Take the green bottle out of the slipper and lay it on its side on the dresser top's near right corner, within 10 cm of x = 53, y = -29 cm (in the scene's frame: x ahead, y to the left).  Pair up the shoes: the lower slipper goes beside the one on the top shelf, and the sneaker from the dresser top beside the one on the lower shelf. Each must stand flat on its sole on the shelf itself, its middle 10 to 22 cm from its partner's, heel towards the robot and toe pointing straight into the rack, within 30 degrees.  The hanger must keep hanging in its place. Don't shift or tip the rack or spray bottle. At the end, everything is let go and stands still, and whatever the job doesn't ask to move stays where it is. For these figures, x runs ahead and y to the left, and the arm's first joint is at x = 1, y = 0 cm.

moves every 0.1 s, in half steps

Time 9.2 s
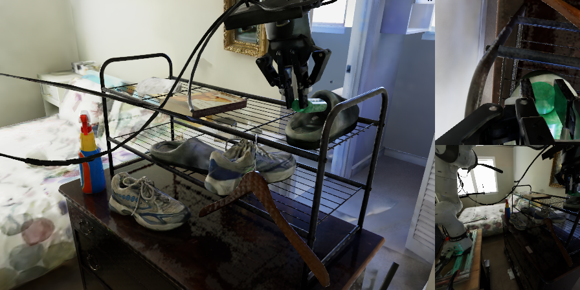C522 R536545402519598496423517561023e409493368

R386508395510488494490
R367516383510486494490
R358542383511484492490
R355564388511482492490
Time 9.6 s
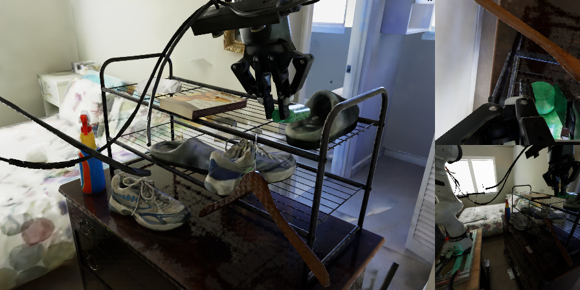C522 R523546385520598501420516557023e394485356

R369596405512480490490
R384620419512480490490
R406650442512480490490
R425672458513480489490
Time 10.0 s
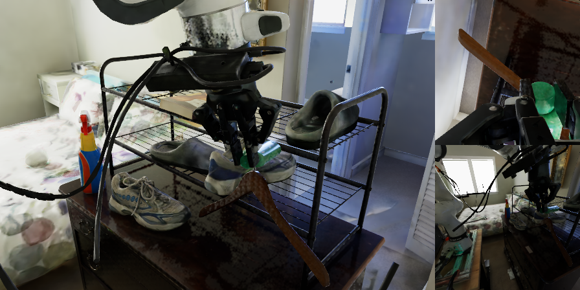C522 R511561371522597507415516551023e379482347

R446690478513482489490
R463698494515484490490
R474700502514484491490
R485700508514484491490
